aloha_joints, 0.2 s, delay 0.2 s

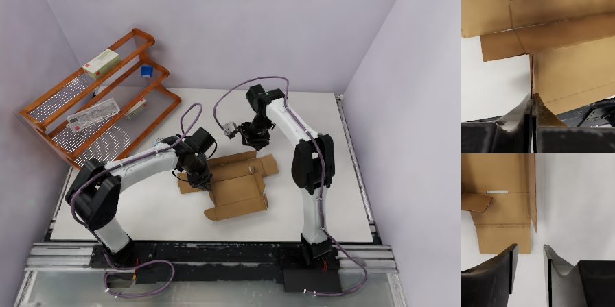R joints 23 123 111 -75 -15 -81, 386 -133 97, -6 26 -96, 97 23 0, 29. L joints -41 95 67 -45 8 -58, 216 36 86, 12 -31 -94, 24 -91 33, 2. Camera -184 1 969, 52 -4 -85, 0 -100 5
[-0.723, 1.665, 1.173, -0.785, 0.141, -1.010, 0.02, 0.394, 2.154, 1.936, -1.312, -0.267, -1.413, 0.33]

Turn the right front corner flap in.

[-0.723, 1.665, 1.173, -0.785, 0.141, -1.010, 0.00, 0.383, 2.190, 1.959, -1.319, -0.303, -1.441, 0.33]
